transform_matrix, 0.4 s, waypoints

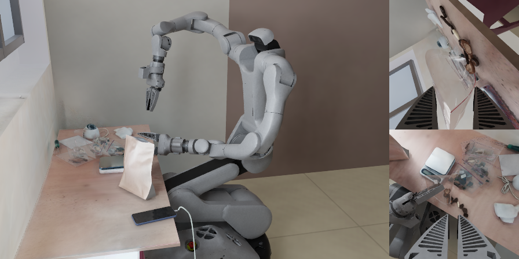R 161 -326 222, 23 9 -97, 35 -94 0, 19. L 251 -224 77, 79 -61 -6, 27 43 -86, 87. Base. Camera 665 1618 834, -34 -88 -34, -93 36 0
right matrix: 0.910 0.346 0.230 0.161 0.335 -0.938 0.085 -0.326 0.245 0.000 -0.969 0.222; gripper: 0.019
left matrix: -0.550 0.270 0.790 0.251 -0.664 0.434 -0.610 -0.224 -0.507 -0.860 -0.059 0.077; gripper: 0.087
base: 0.000 0.000 0.000

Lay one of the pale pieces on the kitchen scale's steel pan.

right matrix: 0.910 0.346 0.229 0.161 0.335 -0.938 0.085 -0.326 0.244 -0.001 -0.970 0.222; gripper: 0.020
left matrix: -0.483 0.370 0.794 0.246 -0.626 0.488 -0.608 -0.197 -0.612 -0.791 -0.004 0.085; gripper: 0.083
